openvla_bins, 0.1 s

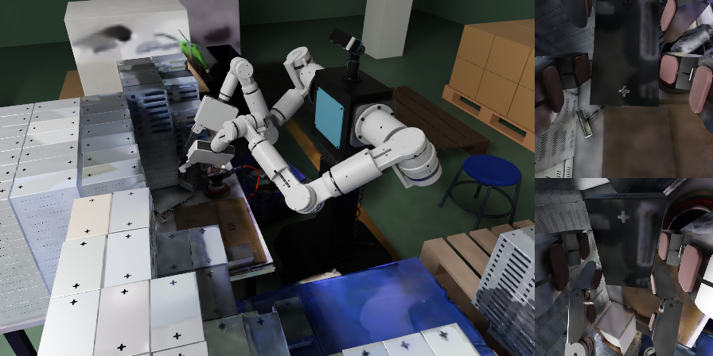R -310 -80 1768, -43 86 27, 87 30 39, 101. L -304 -33 1732, -41 28 87, 91 16 38, 87. Camera 1228, 0 -83 -56

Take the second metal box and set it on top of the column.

130 123 126 123 126 126 255 128 128 128 128 128 128 187
